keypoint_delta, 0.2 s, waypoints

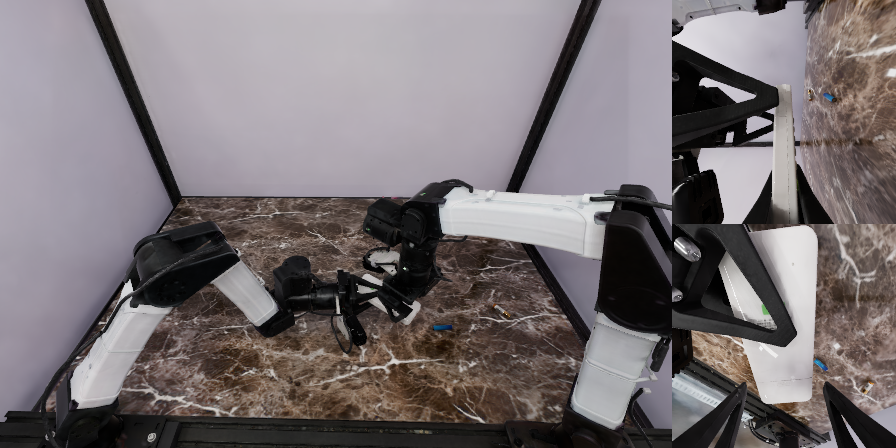R 135 539 389, 0 100 1, 70 -1 72, 78. L 86 557 430, 100 0 6, 0 100 0, 17. Camera 657, -1 64 77, 100 1 0

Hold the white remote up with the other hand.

R505502496511499497490500500 L500500499500481501500516501
